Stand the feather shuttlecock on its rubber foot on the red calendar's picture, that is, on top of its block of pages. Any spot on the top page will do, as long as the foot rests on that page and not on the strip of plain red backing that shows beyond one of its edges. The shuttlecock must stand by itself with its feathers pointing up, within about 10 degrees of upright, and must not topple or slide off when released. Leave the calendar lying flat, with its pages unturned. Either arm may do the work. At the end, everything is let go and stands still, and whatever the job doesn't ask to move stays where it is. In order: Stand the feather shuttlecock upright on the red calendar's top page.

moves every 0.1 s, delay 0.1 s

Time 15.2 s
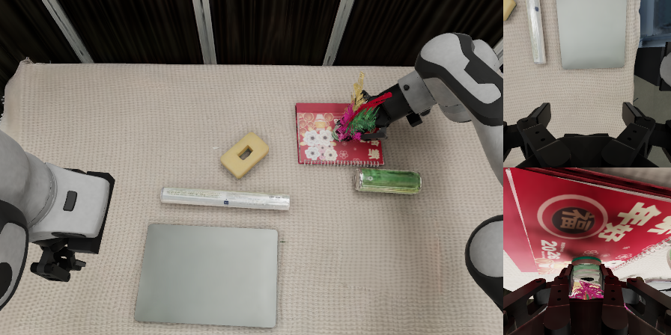C569 R557706353424562479525498403029e592617258 L438641277497600499491499400085e432557159

R503514503
R503513504
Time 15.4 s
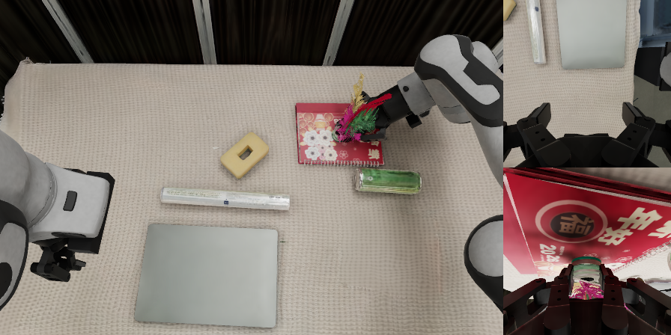C569 R557707352424561479525498403029e592618258 L438641277497600499491499400085e432557159

R504514504
R500500500500500500490
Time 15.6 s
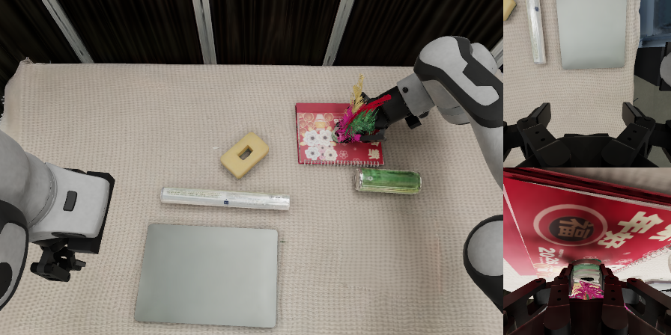C569 R557707352424561479525498403029e592618258 L438641277497600499491499400085e432557159

hold
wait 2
R500500500500500500538
